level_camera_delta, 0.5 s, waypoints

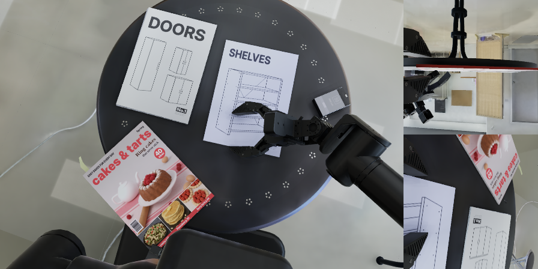R 82 1037 217, -74 66 11, 10 -5 99, 87. L -116 1045 -92, 39 4 92, 2 -100 4, 31. Camera 1048, 0 98 19, 100 0 0

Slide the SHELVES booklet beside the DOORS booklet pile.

R500500500500500500498 L504499512501500500502
